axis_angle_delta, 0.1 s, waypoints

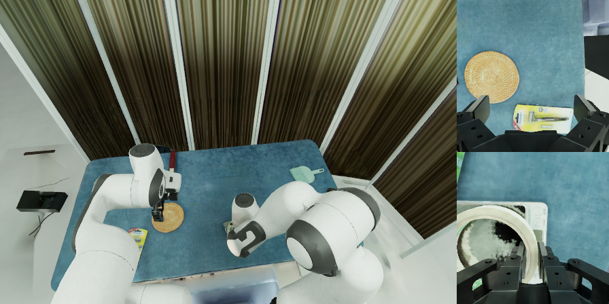R 303 -56 48, -2 -2 -100, -96 -29 2, 12. L 323 252 298, -3 0 -100, -100 1 3, 85. Camera -128 33 1139, 66 -3 -75, -4 -100 1

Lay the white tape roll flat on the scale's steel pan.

right position: 1.1 0.7 -0.5; rotation: 0.40 -0.59 -0.70 1.6; gripper: 0.0
